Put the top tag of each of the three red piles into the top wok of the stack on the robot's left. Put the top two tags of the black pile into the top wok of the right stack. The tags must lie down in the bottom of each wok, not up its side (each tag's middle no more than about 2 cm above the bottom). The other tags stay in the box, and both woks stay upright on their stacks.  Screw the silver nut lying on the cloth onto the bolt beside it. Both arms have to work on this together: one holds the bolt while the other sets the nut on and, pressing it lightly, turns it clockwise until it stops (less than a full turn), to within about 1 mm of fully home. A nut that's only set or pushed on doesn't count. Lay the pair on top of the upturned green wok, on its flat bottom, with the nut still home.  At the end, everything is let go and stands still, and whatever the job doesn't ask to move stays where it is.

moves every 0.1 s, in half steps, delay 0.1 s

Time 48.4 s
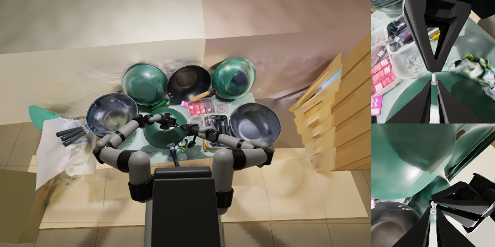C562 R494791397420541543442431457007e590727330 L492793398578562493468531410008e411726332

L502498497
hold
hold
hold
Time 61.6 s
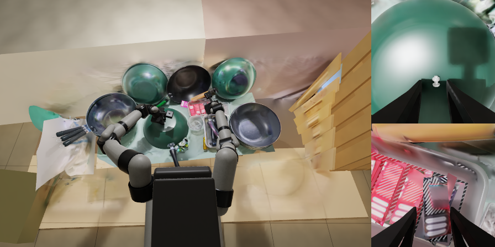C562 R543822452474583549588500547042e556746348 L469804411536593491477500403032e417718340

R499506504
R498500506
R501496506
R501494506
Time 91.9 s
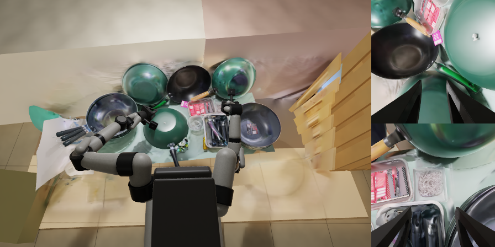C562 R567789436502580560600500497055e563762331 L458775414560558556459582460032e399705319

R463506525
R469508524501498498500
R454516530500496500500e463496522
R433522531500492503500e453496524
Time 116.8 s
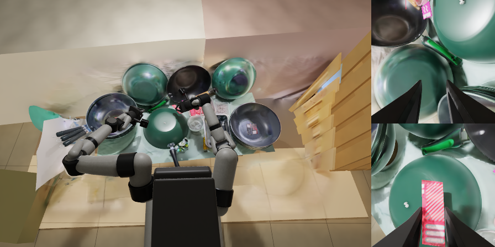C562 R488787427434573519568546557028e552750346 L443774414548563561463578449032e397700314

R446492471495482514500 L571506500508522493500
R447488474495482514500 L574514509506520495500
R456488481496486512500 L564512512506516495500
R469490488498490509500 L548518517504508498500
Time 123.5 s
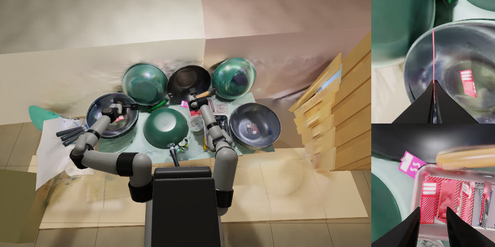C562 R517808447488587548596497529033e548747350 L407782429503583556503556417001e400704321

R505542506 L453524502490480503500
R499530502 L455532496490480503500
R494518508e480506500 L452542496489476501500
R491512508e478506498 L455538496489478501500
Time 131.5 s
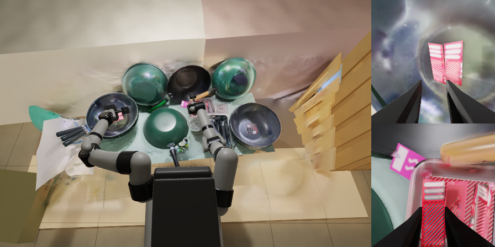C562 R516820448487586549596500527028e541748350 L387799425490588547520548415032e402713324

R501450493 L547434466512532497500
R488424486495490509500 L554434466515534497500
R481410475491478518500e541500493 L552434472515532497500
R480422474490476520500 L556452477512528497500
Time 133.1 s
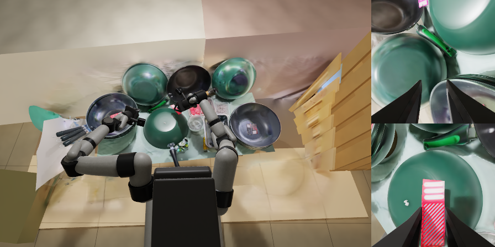C562 R485788426436576511565546561028e552742351 L436775414543565563468576443032e397699312

R448488472493484515500 L579496490508526496500
R453488476495486514500e496478512 L572498492509524495500
R463490482495490509500e497480510 L571506500508522496500
R476490489498492506500 L571516507507520498500
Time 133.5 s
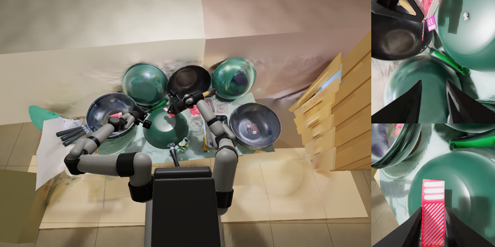C562 R475786420428570501554554565028e551740352 L450774413554560559460580455032e398703315

R483496492499494504500 L563514511505516496500
R485498491498494503500 L548520520502508497500
R489500494 L534524524
R490496497500496503500 L531526522
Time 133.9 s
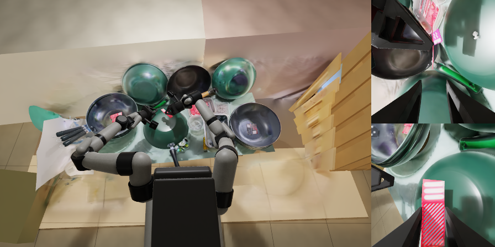C562 R473785419427568498551557565028e551739353 L460778417560557556459582460032e400709321

R488496496 L522522517
R494498498 L512518517
L507516518
L504516518
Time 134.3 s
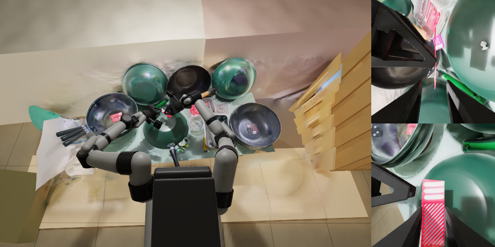C562 R472785419426567497549557565028e551739353 L465781419561557555459582461032e402713324

L503514515
L500512513
Re505488504 L499510514
Re505488504 L497512513
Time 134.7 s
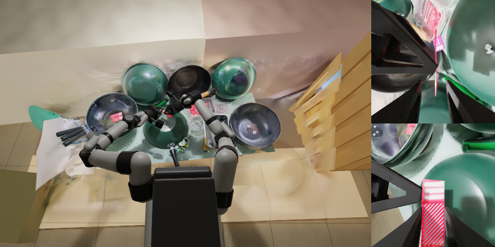C562 R471785418426567497549557566028e551738353 L467782420561557555459582461032e403715326

L500512513
R508502503 L499510512
R504504501 L495506509
R503504500 L491504508
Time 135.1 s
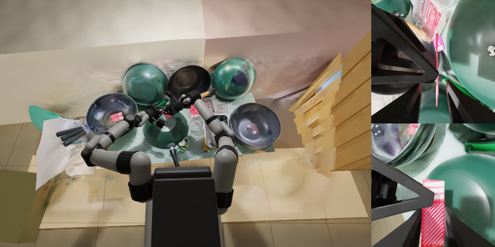C562 R471785418426567497549557566028e551737353 L468783421562557554459582461032e404716326

L491506508
L491506508
L492504507
L495502504
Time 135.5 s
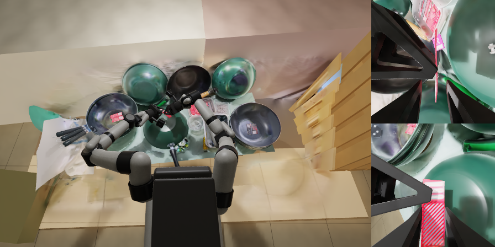C562 R471785419426567497549557566028e551737353 L467784422560558555458582460032e404716327

hold
hold
hold
L500500500500500500469
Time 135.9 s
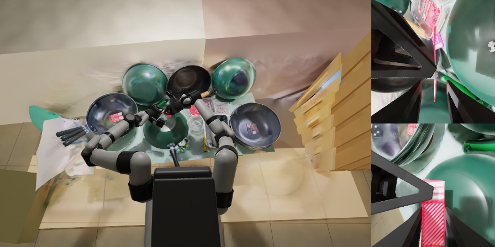C562 R471785419426567497549557566028e551737353 L467784422560558556458582460032e404716327

L500500500500500500469
L500500500500500500483
hold
hold
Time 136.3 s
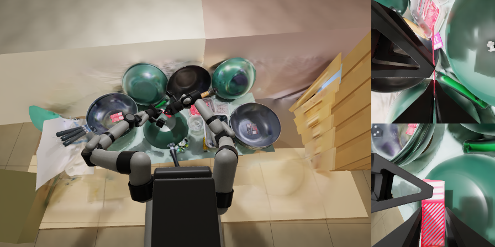C562 R471785419426567497549557566028e551737353 L467784422560558555458581460001e404716327

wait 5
R500500500500500500514
R500500500500500500505
hold
hold
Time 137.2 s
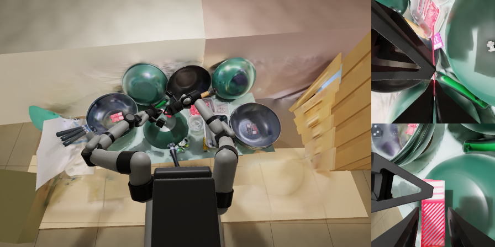C562 R471785419426567497549557566033e551737353 L467784422560558556458581460001e404716327

hold
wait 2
R509490502 L494504501
R518480503 L488508503
R532468504 L473500502497492500500
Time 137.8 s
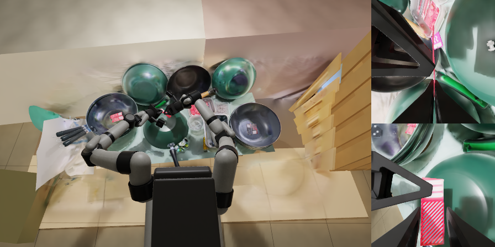C562 R473785418427568497550557566033e553737353 L465785423559558556458581459001e404716326

R539456505 L464490497492486501500
R542452507 L444482494488478503500
R542456505 L425482495487472507500
R527468501 L442486496491480505500
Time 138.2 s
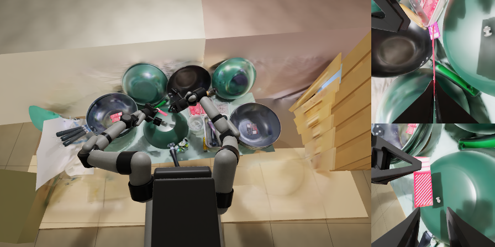C562 R481778419427568497550556566033e558734353 L456782423550562560465578449001e401712323

R519474502e522474502 L445490493491480505500
R516476499e520472503 L434494487486474505500
R516480505 L445492490489480504500
R511494506 L438492492491478505500
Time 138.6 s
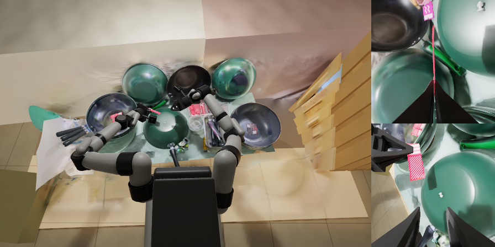C562 R484773419426567497549557566033e561731353 L446780422541567562470574440001e399706319

L434494487486474505500
R497496500 L450498486489480504500
R497496500 L440496489491478505500
R496496499e503484502 L437498484486474505500
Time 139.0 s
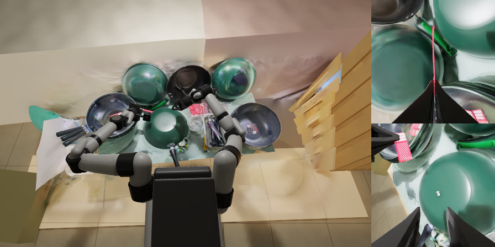C562 R485773420426567497550557566033e562730353 L435778421529571564479570431001e398702316

R497496500e505482504 L447498487488480503500
R505498504 L442502490489478504500
R505500504 L433510489486472505500
L450508489489480504500
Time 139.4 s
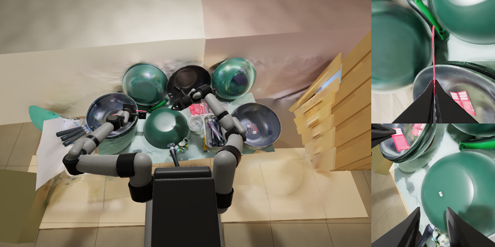C562 R484772419426567496548557566033e562728353 L422779419515578561492563423001e397699313

L449514491489480504500
L435524490485472503500
L449520491488480503500
L459524494490482503500
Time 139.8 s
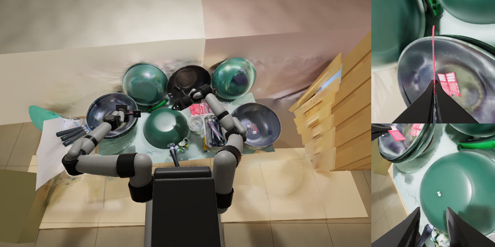C562 R484773419426567497549557566033e563728353 L411782417504582557502557418001e397698313

Re503484502 L451534495488474503500
Re503484502 L457528497489478501500
L459532494489480501500
L451540495488474503500
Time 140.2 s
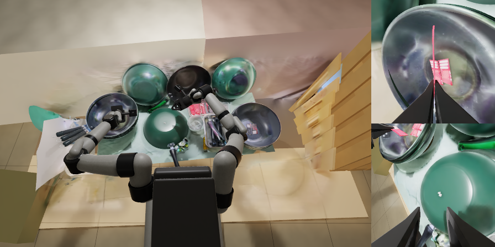C562 R484772419426567497549557566033e563726354 L402786417494586552513552415001e398701315

L459536494489478501500
L465540493487480500500
L457546497486474502500
L465538496489478501500
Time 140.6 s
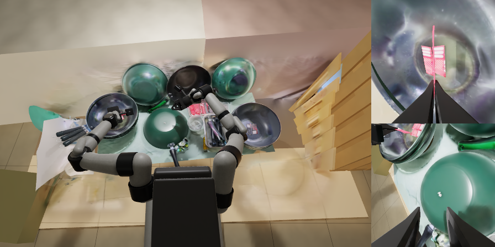C562 R484772420426567497549557566033e563726354 L392793417483589543527546415001e399705319

L481540492493490499500
L482540497497494498500
L478540496
L490530497497500500500
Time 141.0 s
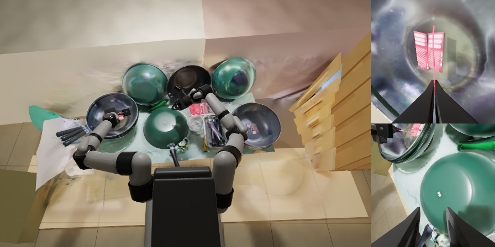C562 R484772420426567497549557566033e563726354 L386801415480590538534543416001e400710322

L500524503
L502520507
L499520502
L500518500
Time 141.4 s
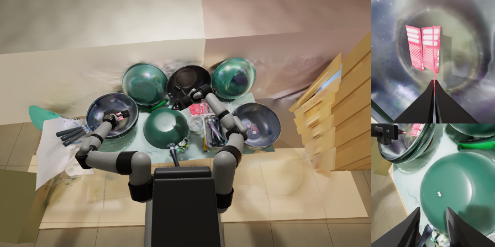C562 R484772419426567497549557566033e563726354 L384805415479591537534542416001e401713323

L502512504
Re502488501 L504512505
Re502488501 L504512505
R503498502 L503514502
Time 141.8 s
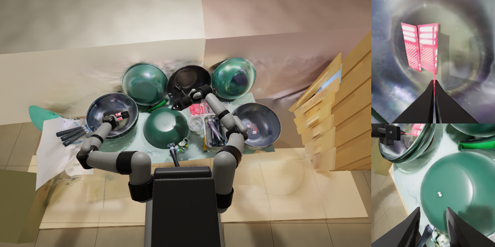C562 R484773419426567497549557566033e563725354 L384807415479590537534542416001e401714323

R502498504 L505512504
L505506504
L506502505
L508502503
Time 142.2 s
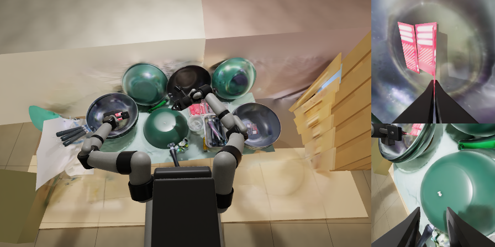C562 R484772419426567497549557566033e563725354 L383808415479591537534542416001e402715323

L506502502
L506502502
L503502502
hold
hold
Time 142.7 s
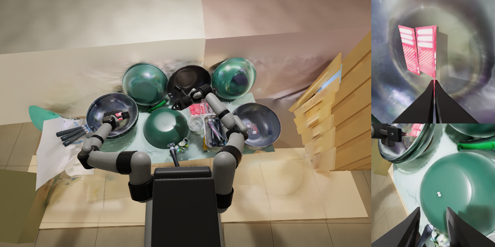C562 R484772420426567497549557566033e563724354 L384808416480590538533542416001e401715323

hold
L500500500500500500532
L500500500500500500532
L500500500500500500523
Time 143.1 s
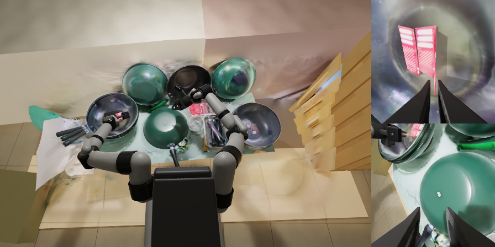C562 R484772420426567497549557566033e563724354 L384808415480590538533542416027e402715323

L500500500500500500505
hold
hold
hold
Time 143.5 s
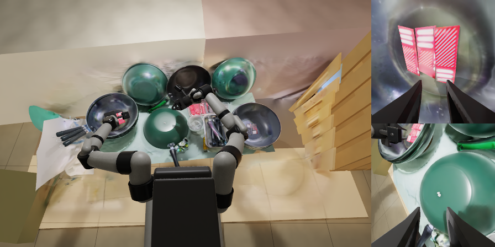C562 R484772420426567497549557566033e563724354 L384808415480590538533542416032e401715323

L508484493
L514466485
L520444475
L510422470500494503500
L510412470500494503500
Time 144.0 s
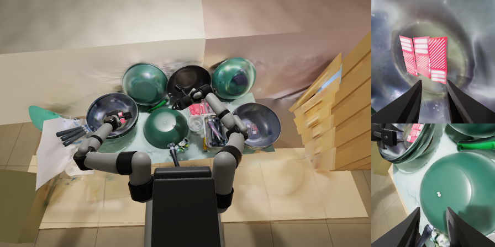C562 R484772420426567497549557566033e563724354 L391800412483591538532542415032e399708319

L512414469
L513422464
L514426463
L507440468
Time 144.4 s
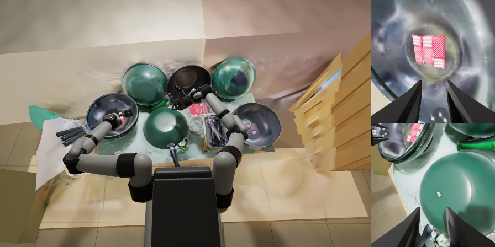C562 R484772420426567497549557566033e563724354 L396784407482590539532543415032e397697313

L504454475
L500472477496494502500
L500482480
L497490485
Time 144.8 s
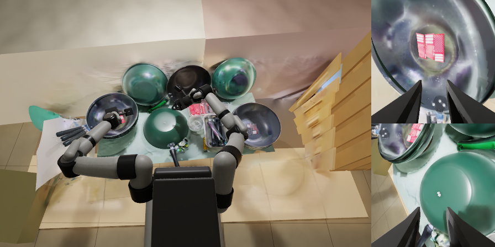C562 R484772420426567497549557566033e563724354 L398777404482590540532543416032e397692309

L493496487
L493500487
L493502487
L494502488
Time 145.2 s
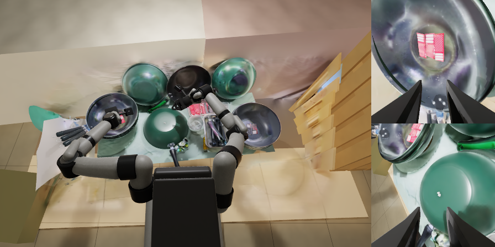C562 R484772420426567497549557566033e563724354 L398777404481590539532543416032e397691309

L496500492
L498498496
hold
hold
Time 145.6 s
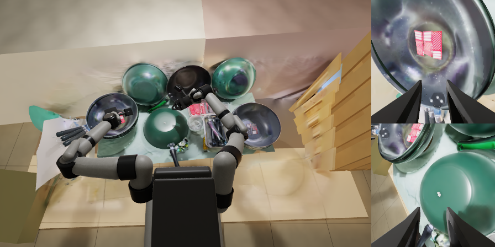C562 R484772420426567497549557566033e563724354 L397776403481590538533542416032e397691309

hold
hold
hold
hold
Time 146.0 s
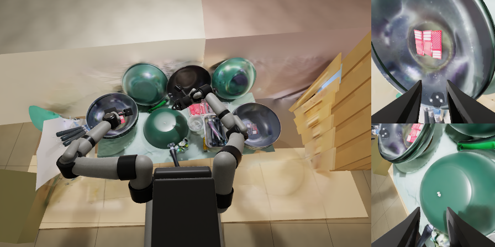C562 R484772420426567497549557566033e563724354 L397776403481591538533542416032e397691309

hold
hold
hold
hold
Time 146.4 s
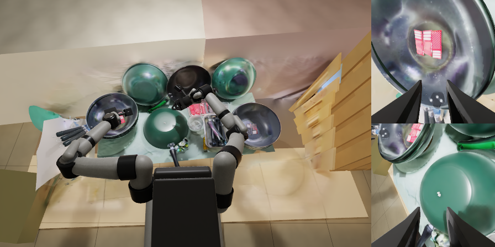C562 R484772420426567497549557566033e563724354 L397776403481591538533542416032e397691309

hold
hold
hold
hold
